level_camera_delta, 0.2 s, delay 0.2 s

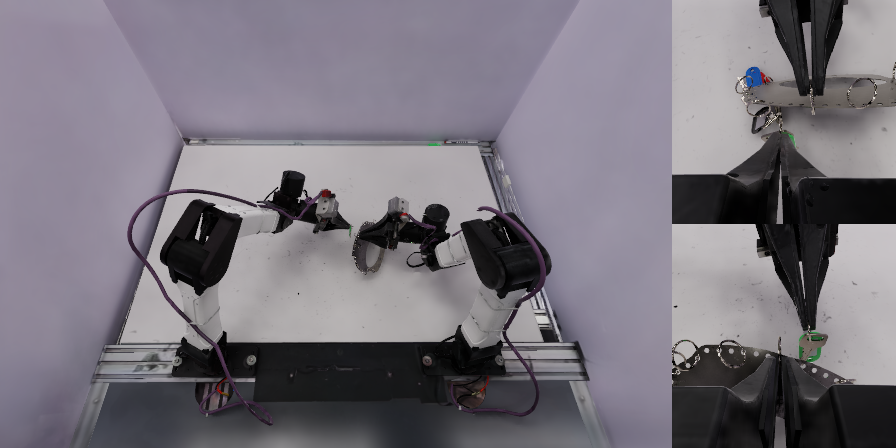R 81 754 422, -99 5 15, 15 1 99, 2. L 31 755 452, 97 24 -10, -14 17 -97, 3. Camera 854, 0 86 52, 100 0 0

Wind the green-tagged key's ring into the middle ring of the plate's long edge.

R500500500500500500498 L497497495527512526497
